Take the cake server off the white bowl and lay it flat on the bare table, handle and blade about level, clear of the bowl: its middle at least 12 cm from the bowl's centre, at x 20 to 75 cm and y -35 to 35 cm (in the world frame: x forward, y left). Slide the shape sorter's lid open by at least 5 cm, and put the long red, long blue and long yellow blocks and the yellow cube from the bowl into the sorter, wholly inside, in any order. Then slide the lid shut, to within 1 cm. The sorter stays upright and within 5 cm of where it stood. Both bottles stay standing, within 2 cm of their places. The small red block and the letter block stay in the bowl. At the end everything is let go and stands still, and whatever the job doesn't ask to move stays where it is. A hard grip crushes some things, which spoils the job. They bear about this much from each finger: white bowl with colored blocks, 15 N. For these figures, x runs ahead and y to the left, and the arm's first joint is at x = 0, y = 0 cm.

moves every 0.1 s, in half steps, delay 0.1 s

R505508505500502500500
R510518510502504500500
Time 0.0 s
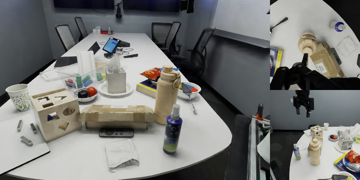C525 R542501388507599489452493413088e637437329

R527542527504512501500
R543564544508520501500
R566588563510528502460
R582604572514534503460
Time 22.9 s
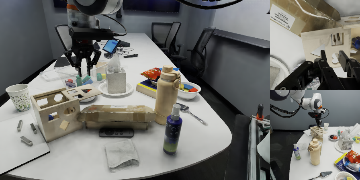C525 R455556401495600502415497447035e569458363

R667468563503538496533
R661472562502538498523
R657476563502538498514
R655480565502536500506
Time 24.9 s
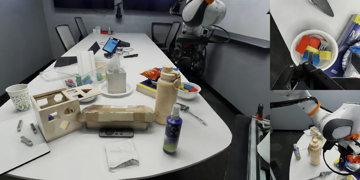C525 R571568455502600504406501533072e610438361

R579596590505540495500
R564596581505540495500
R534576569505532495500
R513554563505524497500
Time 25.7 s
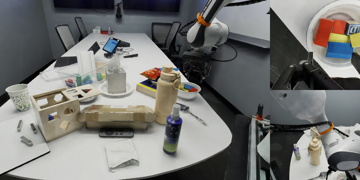C525 R589588465505600505418501557072e604445376

R485496540
R487498540
R487498536
R489500528
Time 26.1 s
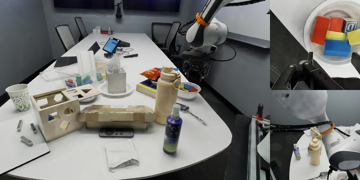C525 R588587467505600506419501558072e603445377

R493500517
R499498508
R504496501
R507496495
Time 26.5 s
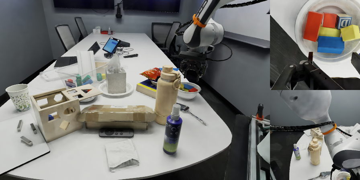C525 R586588471506600507419500559072e601447379

R505496493
R503496492
R501496494
R501494494
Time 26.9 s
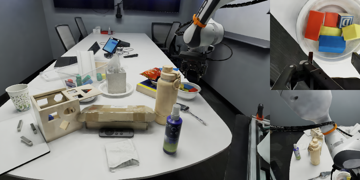C525 R587588470506600506419501558072e601447379

R501494496
R499494496
R499494496
R498502498
R496512499
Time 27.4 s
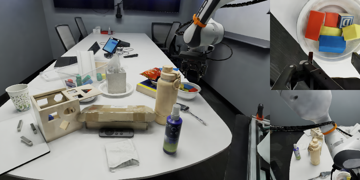C525 R587588470506600506419502558072e601447379

R493530503500500502500
R489546504
R486552508
R486554512499500504500
R485542516
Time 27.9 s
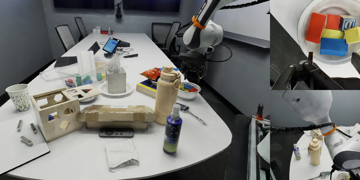C525 R587590469507600505419503558072e601448380

R488532520
R490524521503500505500
R490520519503500505500
R491518517503500507500
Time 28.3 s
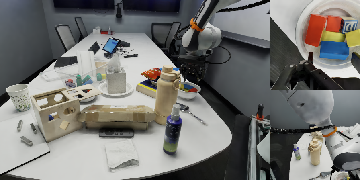C525 R587593469507600504419504558072e599449382

R491518517503500507500
R493518515
R496514511
R497516506
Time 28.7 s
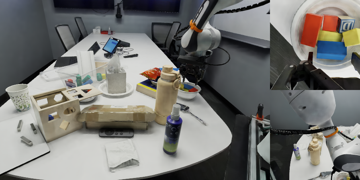C525 R586594471505600505419501559072e599450383

R497518504
R500520502
R500522500
R502514500
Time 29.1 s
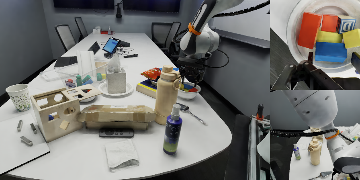C525 R585598472505600505419501558072e598452385

R500508500
hold
R500496498
R500494498500500500460
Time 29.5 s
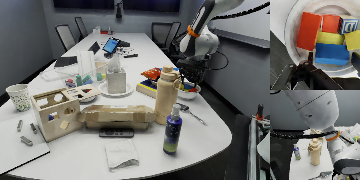C525 R585600472505600505419501558072e598453387

R500494498500500500460
R501494496500500500460
R501494496500500500460
R501494496500500500460
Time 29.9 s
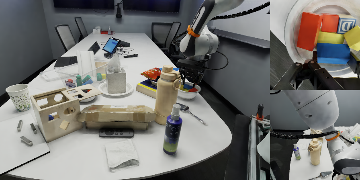C525 R585600472505600505419501558058e598453387

R501494496500500500460
R501494496500500500460
R501494496
R501494496
R501494496
R501496496
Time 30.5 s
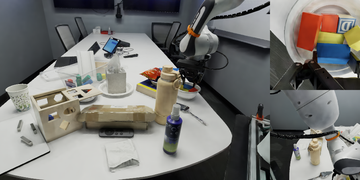C525 R585599472505600506419501558058e598453387

R501498494
R501500494
R501500492
R501500494
R501500496
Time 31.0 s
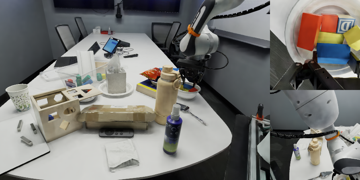C525 R585599472504600506419500558058e598453386

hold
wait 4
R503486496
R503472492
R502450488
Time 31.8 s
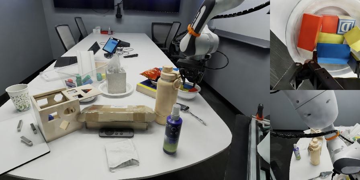C525 R585598472505600506419500558058e598452385

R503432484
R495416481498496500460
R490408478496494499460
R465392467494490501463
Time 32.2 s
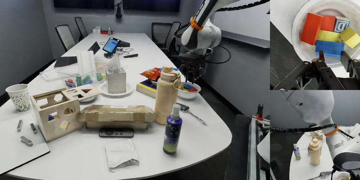C525 R585590470504600505418500557033e600448380

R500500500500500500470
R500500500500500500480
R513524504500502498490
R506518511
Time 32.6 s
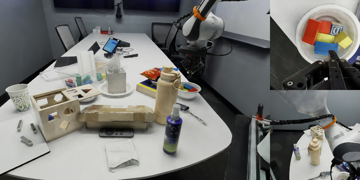C525 R583582467503600503417501555001e603444375

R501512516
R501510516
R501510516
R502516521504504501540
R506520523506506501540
